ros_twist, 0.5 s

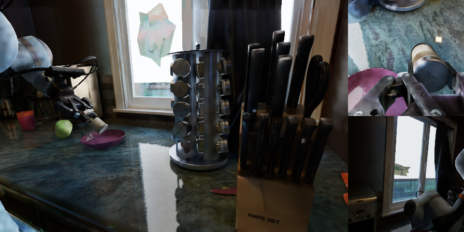R 362 133 139, 11 -77 -62, -99 -15 2, 45. Camera -47 -405 278, 88 42 -24, 42 -91 -4

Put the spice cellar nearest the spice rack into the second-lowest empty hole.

twist: {linear: {x: 0.119, y: -0.248, z: -0.009}, angular: {x: -0.87, y: -0.14, z: 0.00}}
gripper: {position: 0.004}
